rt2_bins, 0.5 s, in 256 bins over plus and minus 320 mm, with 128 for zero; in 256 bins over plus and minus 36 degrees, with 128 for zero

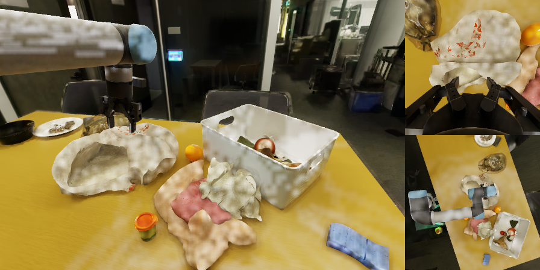R 576 141 183, -12 12 -99, 8 -99 -13, 70. Camera 116 -335 470, 81 33 -48, 36 -93 -3

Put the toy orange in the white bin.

0 149 103 126 113 115 215 45
